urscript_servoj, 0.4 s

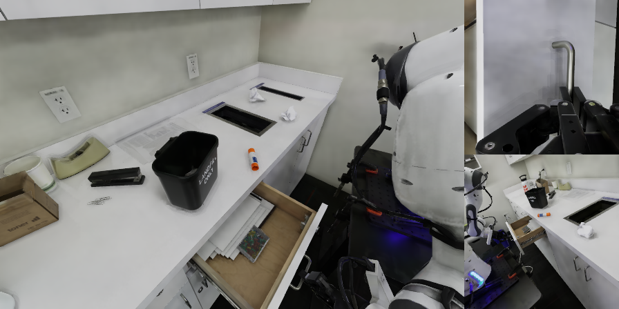R joints 36 58 36 -118 -91 97 66, 294 367 -128, 70 -41 -59, -60 11 -79, 9. Camera 394 622 487, 35 -68 -65, -89 -46 0
servoj([0.6296, 1.0152, 0.6248, -2.0631, -1.5963, 1.6864, 1.1582])
rq_move(229)

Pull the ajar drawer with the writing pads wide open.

servoj([0.6622, 1.0202, 0.6520, -2.0704, -1.5562, 1.6687, 1.1930])
rq_move(255)
